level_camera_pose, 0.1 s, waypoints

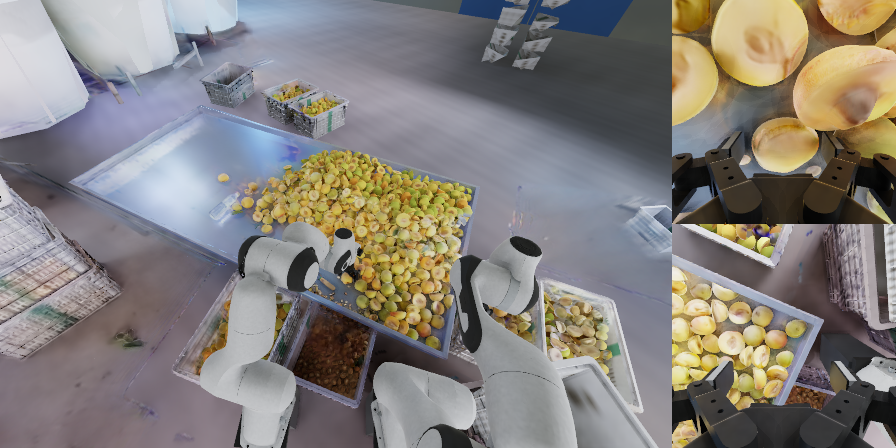R 455 827 363, 0 100 0, -5 0 -100, 85. L 78 1145 633, 9 100 -3, 85 -10 -52, 69. Camera 1545, 2 76 64, 100 -2 0
R614707341500600500495500400085 L520786408509600497585490448069

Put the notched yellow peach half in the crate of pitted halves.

L519786408510599497585490448053
